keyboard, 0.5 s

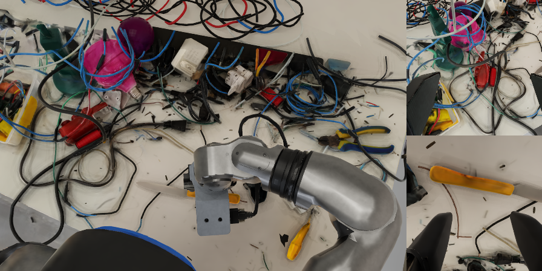R 11 629 112, 0 100 -1, -100 0 -7, 52. L -327 458 190, 62 58 53, 67 -3 -74, 82. Camera 696, 0 95 31, 100 0 0

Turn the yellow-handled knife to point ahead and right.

R> d1 q40 x12
